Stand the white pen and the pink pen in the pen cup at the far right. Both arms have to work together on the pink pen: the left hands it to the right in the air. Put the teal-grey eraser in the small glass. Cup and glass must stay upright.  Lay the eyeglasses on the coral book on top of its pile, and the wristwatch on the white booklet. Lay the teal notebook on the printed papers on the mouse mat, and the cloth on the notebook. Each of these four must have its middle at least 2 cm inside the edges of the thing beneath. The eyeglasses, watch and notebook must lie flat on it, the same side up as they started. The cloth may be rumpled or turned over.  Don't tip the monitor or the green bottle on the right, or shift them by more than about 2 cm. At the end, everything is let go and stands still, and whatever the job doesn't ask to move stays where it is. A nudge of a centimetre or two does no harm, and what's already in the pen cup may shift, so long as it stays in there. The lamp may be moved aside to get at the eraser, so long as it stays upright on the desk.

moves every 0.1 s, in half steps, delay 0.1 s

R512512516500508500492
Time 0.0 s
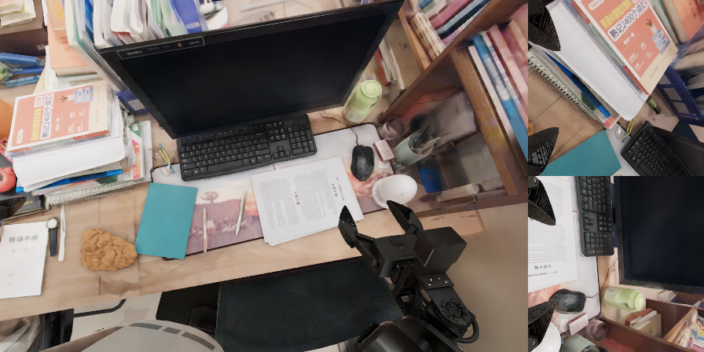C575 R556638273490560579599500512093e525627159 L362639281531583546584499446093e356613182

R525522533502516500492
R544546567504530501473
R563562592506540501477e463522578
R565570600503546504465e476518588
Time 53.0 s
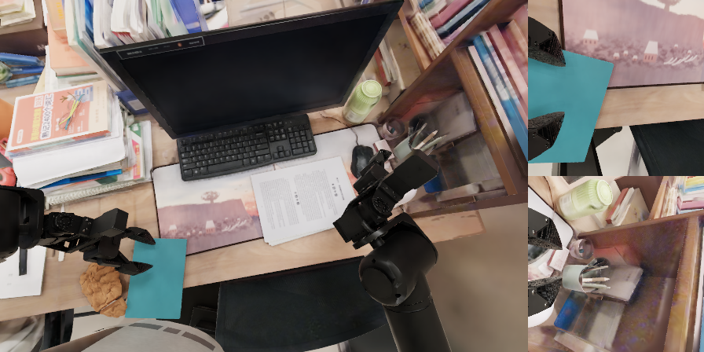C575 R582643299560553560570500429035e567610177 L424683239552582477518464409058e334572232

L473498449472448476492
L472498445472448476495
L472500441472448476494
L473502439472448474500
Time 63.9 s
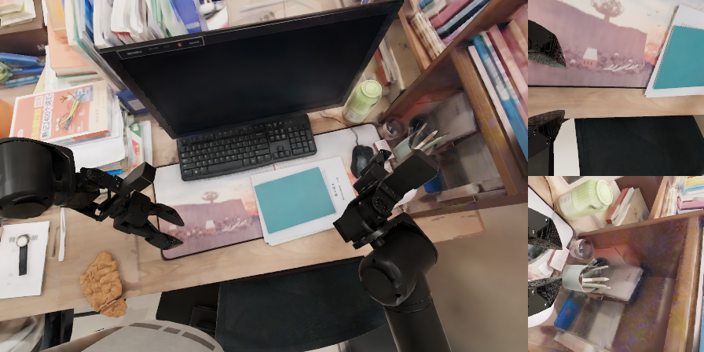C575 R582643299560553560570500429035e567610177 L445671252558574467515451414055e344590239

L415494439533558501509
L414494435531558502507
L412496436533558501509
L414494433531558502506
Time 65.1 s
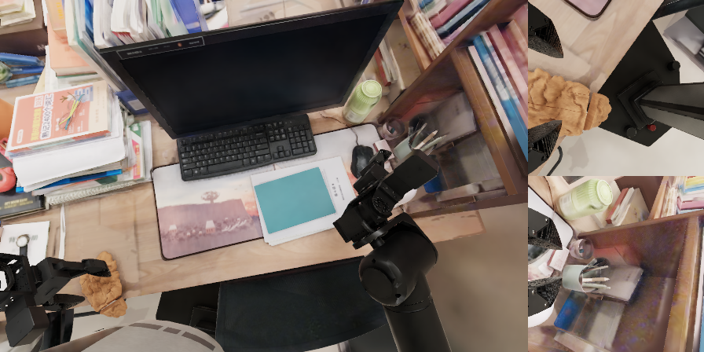C575 R582643299560553560570500429035e567610177 L392677220525594476429501430078e329545220

L481510491
L489504495
L497500496
hold
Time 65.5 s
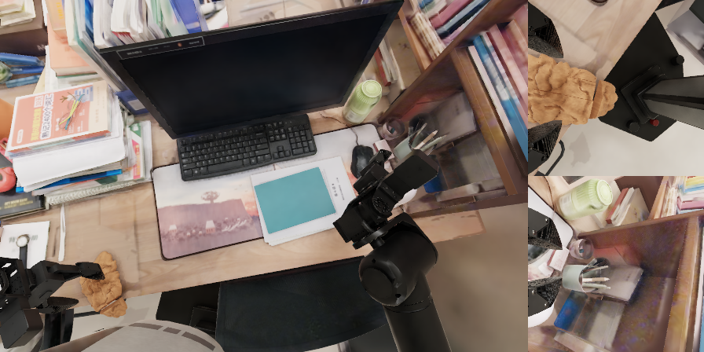C575 R582643299560553560570500429035e567610177 L388679218525594475429500429078e329545220

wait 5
L498516500
L498534498
L500558498
L500572498
L502556498
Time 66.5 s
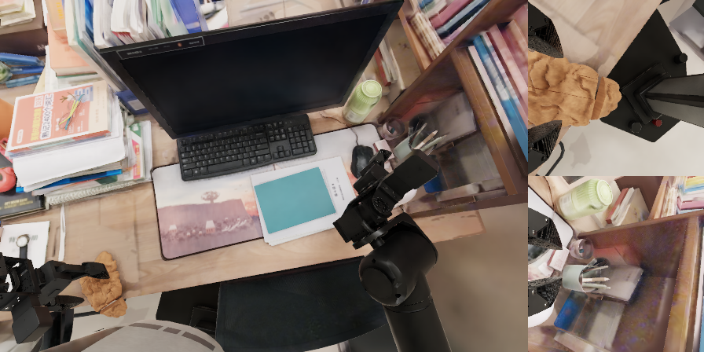C575 R582643299560553560570500429035e567610177 L388688218525594475429500430078e329551221

L502534498
L500514502502500500480
L500504502502500500480
L500500500500500500463
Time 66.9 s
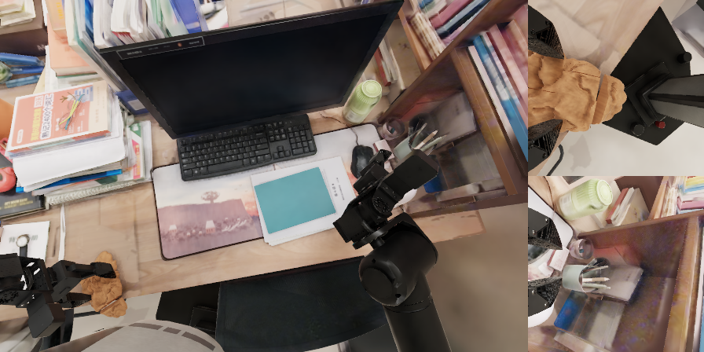C575 R582643299560553560570500429035e567610177 L388694217525594476429501430069e328558221

L500498500500500500472
L500496500500500500460
L498496502500500500469
L496500503500500502465
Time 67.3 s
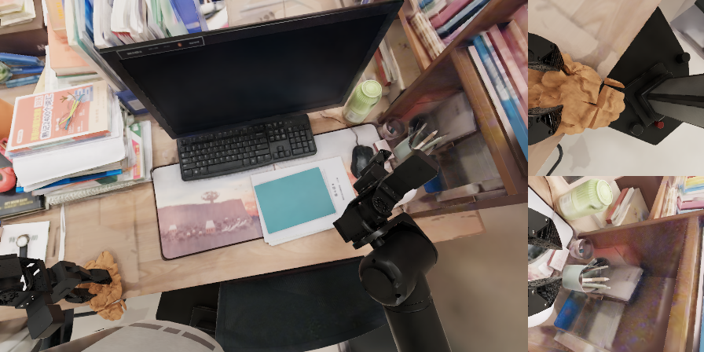C575 R582643299560553560570500429035e567610177 L388693217526594476429501430031e328558221

L492504503500500502474
L494502503500500502476
L496502503500500502476
L497502505500500502476
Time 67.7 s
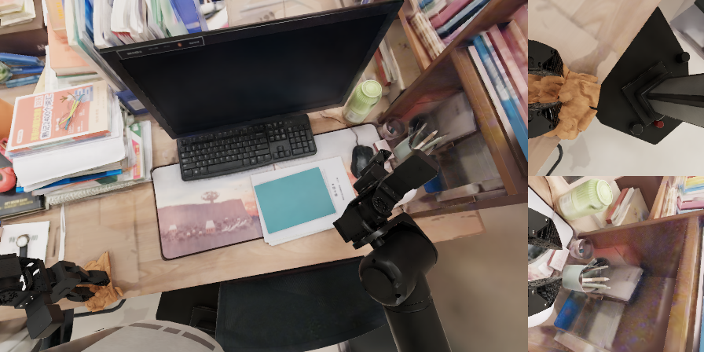C575 R582643299560553560570500429035e567610177 L388693217525594475429501430025e328557221

L499502504
L499502504
L499502504
L499502504
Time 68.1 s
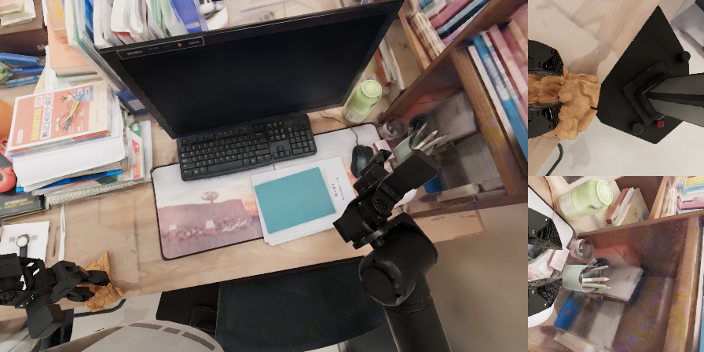C575 R582643299560553560570500429035e567610177 L388693217525594475429500430025e328557221

L499502504
L499502504
L499502504
L499502504
L499500504
L499500504
L499502504
L499502504
L499502504
L503484506
L505466507
L518428512
L527402518
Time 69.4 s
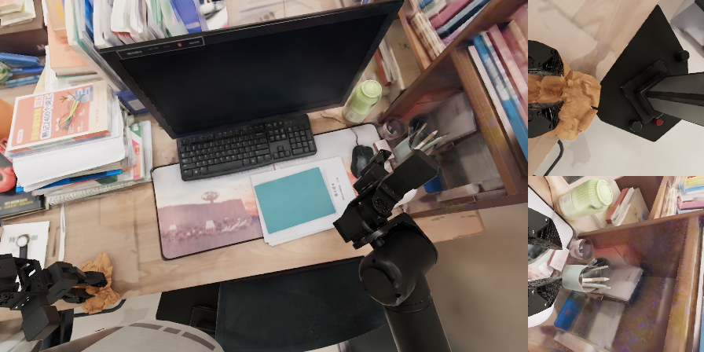C575 R582643299560553560570500429035e567610177 L388688217524594474429499430025e329553221

L548396528501496496490
L564402535501494494490
L596434553503488490490
L621462568502480488490
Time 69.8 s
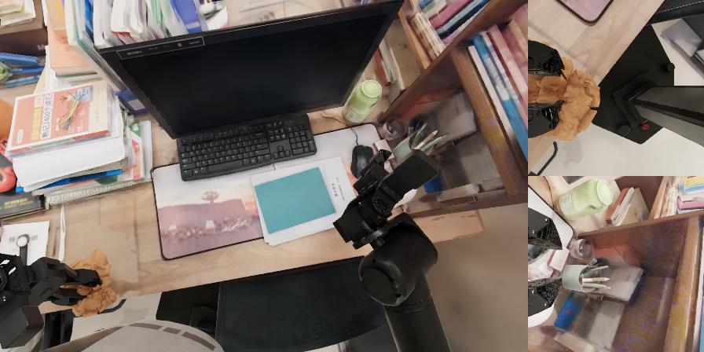C575 R582643299560553560570500429035e567610177 L398670221527593474433499426025e330543219

L639480569500478484490
L641488571500480484490
L643490571500480484490
L645490570499478482490
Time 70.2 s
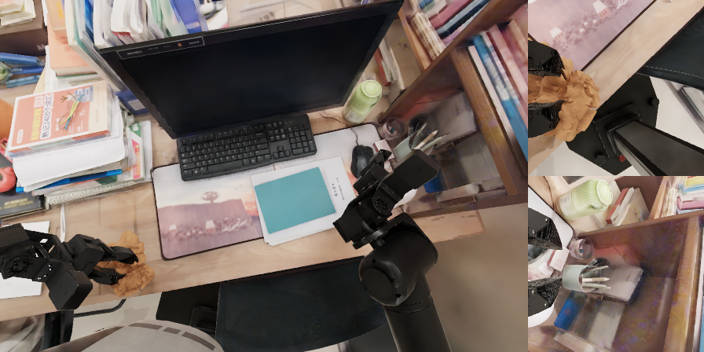C575 R582643299560553560570500429035e567610177 L423667234538590478447502415024e330563225

L643490569497476482490
L639490569498476484490e575650532
L641488571500478484490e590644524
L642490563496476482490
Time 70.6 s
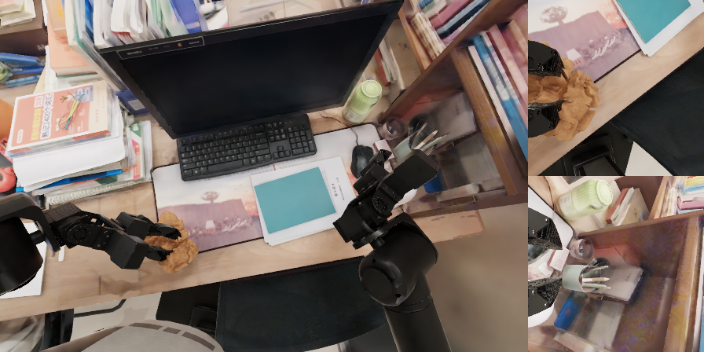C575 R582643299560553560570500429035e567610177 L450667248549586485463505407024e343592233

L638490561496476484490
L637488572498476484490
L639488569498476484490
L635488570498476484490
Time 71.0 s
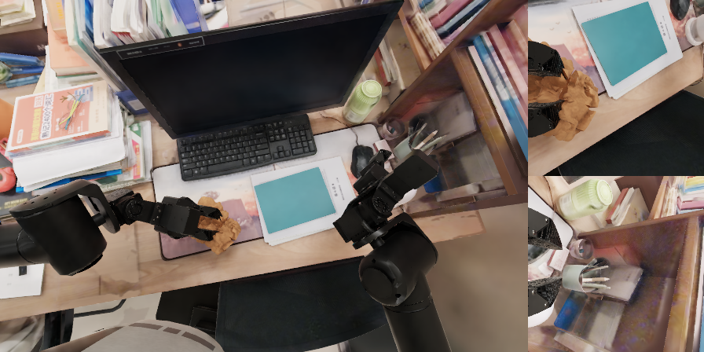C575 R582643299560553560570500429035e567610177 L477667261559580492481504402024e365612238

L637486568498476484490
L633490570496476486490e633544497
L630492564496478486490e630532492
L627500555494478487490
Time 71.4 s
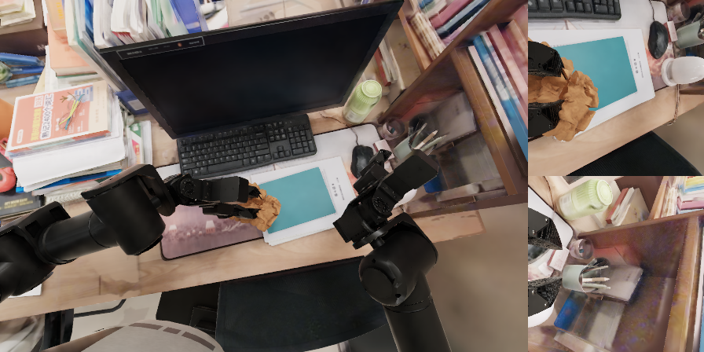C575 R582643299560553560570500429035e567610177 L504666275567574501499503400024e390622239

L601520540497484490490
L579532531499492494490
L555546520
L547546516
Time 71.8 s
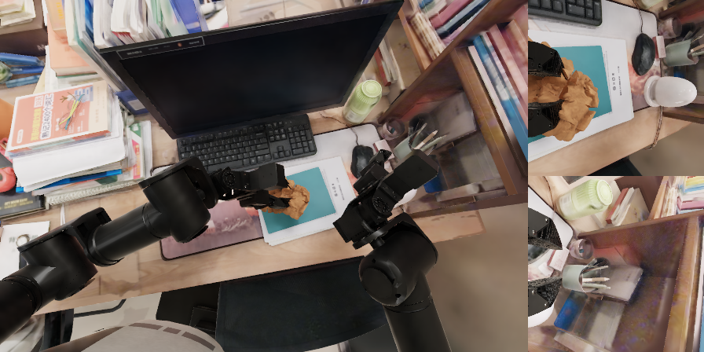C575 R582643299560553560570500429035e567610177 L522673282570571506508500400023e408624238

L532534510e518490516
L521516507e507488521
L510500511
L503496508
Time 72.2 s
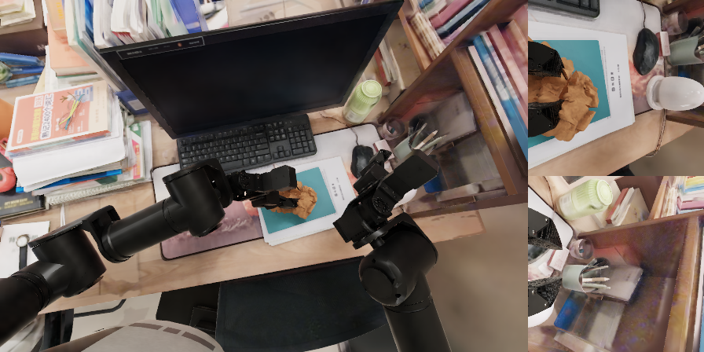C575 R582643299560553560570500429035e567610177 L528680283570571506509499400023e412623239

L505492507
L505492507
L505490507
L505490505
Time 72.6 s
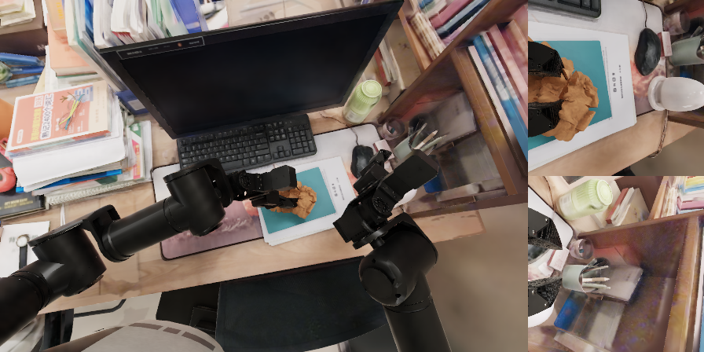C575 R582643299560553560570500429035e567610177 L528680283570571506509500400023e412623239

L503492504
L502494502
L501498504
hold
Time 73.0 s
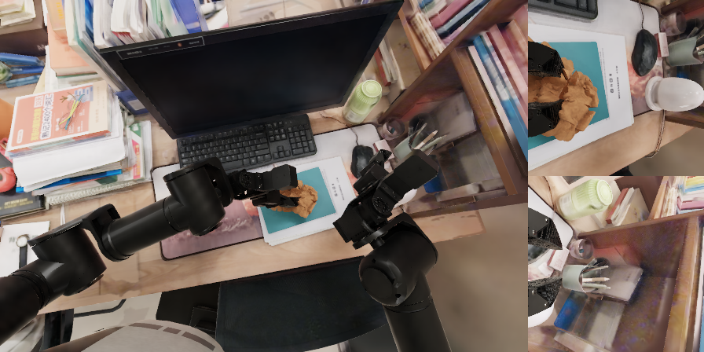C575 R582643299560553560570500429035e567610177 L528679283571570506508500400023e412623240

hold
hold
L500500500500500500540
L500500500500500500540
L500500500500500500536
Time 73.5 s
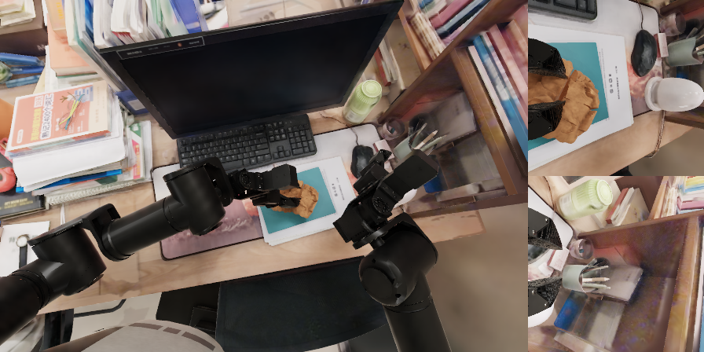C575 R582643299560553560570500429035e567610177 L528679284571570506508500400037e412623240

L500500500500500500518
L500500500500500500506
hold
hold
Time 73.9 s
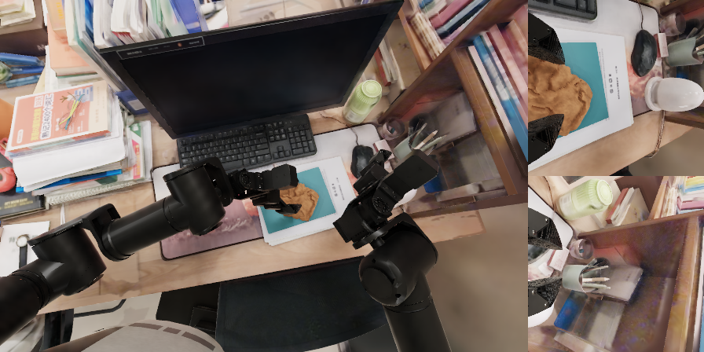C575 R582643299560553560570500429035e567610177 L528679284571570506508500400064e412623240

hold
hold
L490488499
L482476499
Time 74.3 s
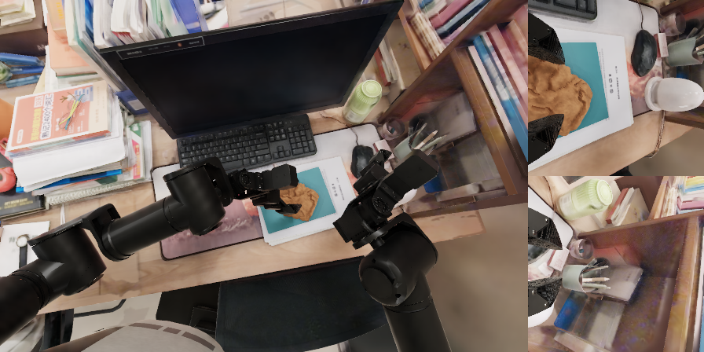C575 R582643299560553560570500429035e567610177 L528679284571570506508500400064e411623240

L463450497
L447430493
L422428491
L403434483
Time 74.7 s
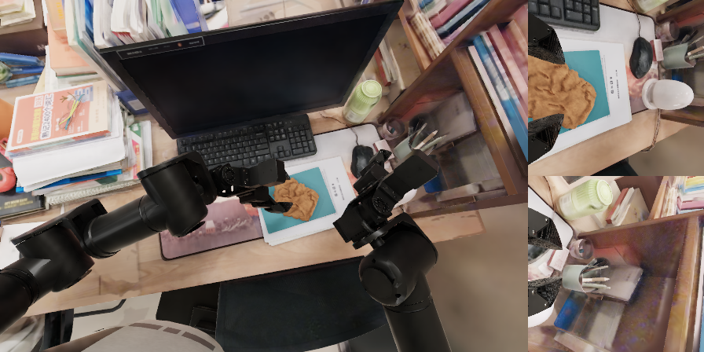C575 R582643299560553560570500429035e567610177 L519668283571571506508501400064e403622241

L384446480e396494490
L378450481e391490483
L406468489
L442482488
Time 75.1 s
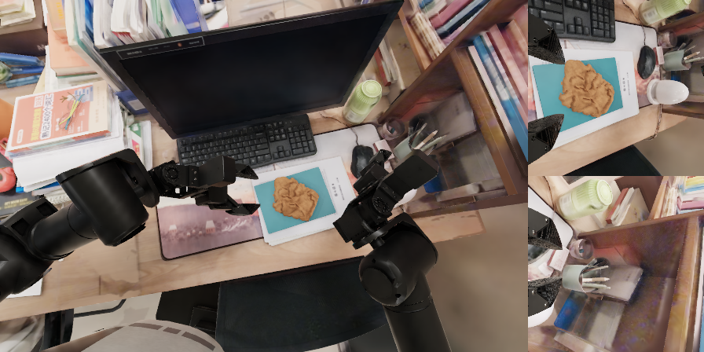C575 R582643299560553560570500429035e567610177 L497656281571570507508501400064e385621240

L474494488
L491502493
L499504492
L499506492
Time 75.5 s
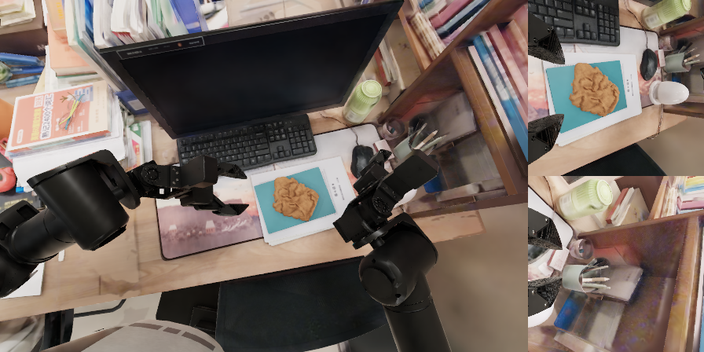C575 R582643299560553560570500429035e567610177 L492654280571570507509501400064e380620239

L499506492
L499504492
L499502494
hold
hold
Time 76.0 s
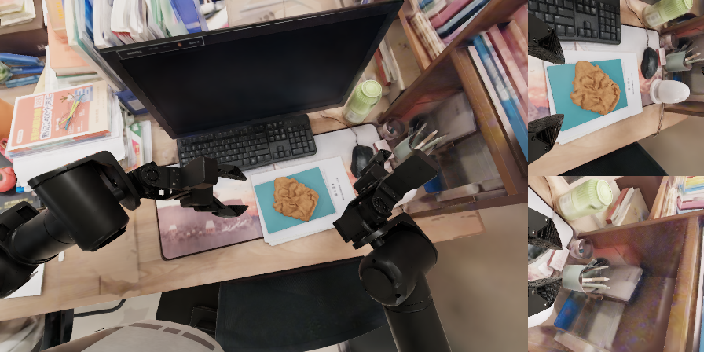C575 R582643299560553560570500429035e567610177 L492654279571570506508501400064e380620238

hold
hold
hold
hold
